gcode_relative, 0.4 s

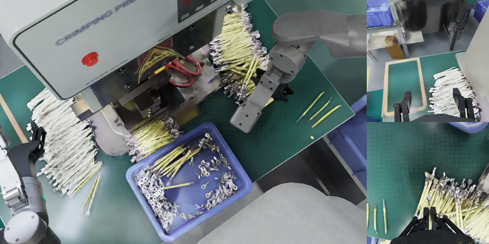R 285 -257 45, -1 4 -100, 93 37 0, 3. L 473 218 146, 82 -14 -55, -16 -99 2, 72. Camera 138 61 1070, 19 -13 -97, -57 -82 0

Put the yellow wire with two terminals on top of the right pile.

T1 G91 G1 X13.1 Y2.3 Z-8.5 A-0.1 B0.1 C-7.5 S0.0
